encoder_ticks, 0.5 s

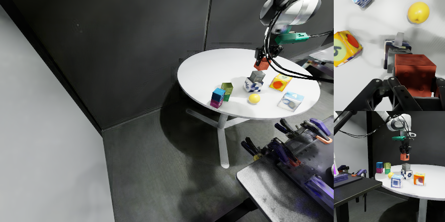R joints 4 33 -31 -110 25 137 -21, 574 -258 195, 3 1 -100, 33 95 2, 49. Camera 132 545 598, 65 -26 -71, -43 -90 -7
2098,2421,1699,793,2334,3611,1814,49

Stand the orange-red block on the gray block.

2078,2472,1700,844,2346,3594,1824,9
